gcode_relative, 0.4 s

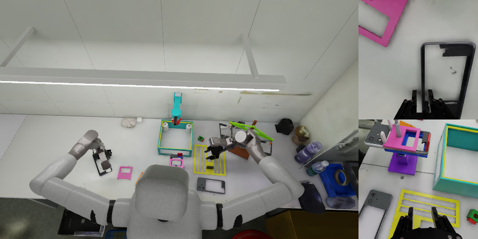R 380 -218 132, -8 67 -74, 99 16 3, 36. L 389 436 11, 1 1 -100, -51 86 0, 21. Camera -126 -46 1235, 57 1 -82, 3 -100 1

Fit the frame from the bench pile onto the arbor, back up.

T1 G91 G1 X0.0 Y0.0 Z0.0 A0.0 B0.0 C0.0 S36.9
T2 G91 G1 X-0.4 Y0.2 Z0.4 A0.1 B-0.4 C-0.1 S0.0
